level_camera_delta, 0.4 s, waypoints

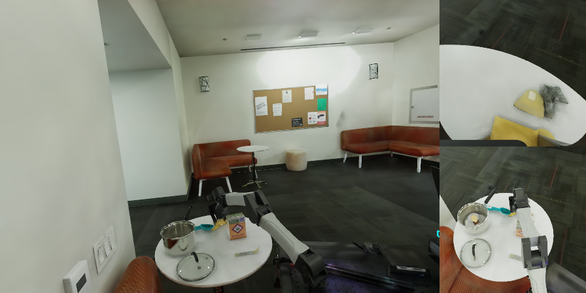R -60 630 1228, -30 68 67, 88 -8 47, 61. Camera 646, -1 14 99, 100 9 0

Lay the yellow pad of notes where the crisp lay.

R502431497508499505484
